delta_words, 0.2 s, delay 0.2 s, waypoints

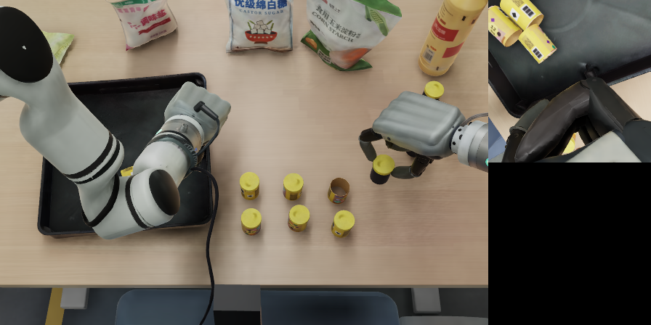R 185 760 319, -31 90 -31, -79 -6 61, 29, tips -19 95 120, -35 120 144, -32 75 86, -48 77 74, -62 75 62. L -90 795 363, -3 98 -18, 39 18 90, 44, tips 4 90 125, 20 129 145, 21 76 82, 37 80 72, 54 79 61. Camera 867, -3 92 39, 100 3 0

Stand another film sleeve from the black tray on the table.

R left 13 up 2 near 2 ccw 10 close 8t500500500 L left 38 up 1 away 8 tipaway 1 ccw 10 tipleft 12 open 5t500501499i500499500r500500500
